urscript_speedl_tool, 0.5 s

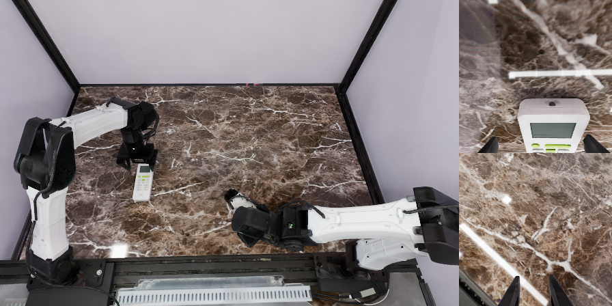R 53 752 236, -38 83 41, 73 -1 69, 25. L -283 805 432, -4 98 -21, 100 4 0, 76. Camera 838, 2 85 53, 100 -2 0

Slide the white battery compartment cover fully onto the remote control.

speedl(in_tool([0.000, 0.000, 0.000, 0.00, 0.00, 0.00]), a=5) # right
rq_move(191) # right
speedl(in_tool([-0.008, -0.001, -0.038, -0.01, 0.01, -0.01]), a=5) # left
rq_move(50) # left
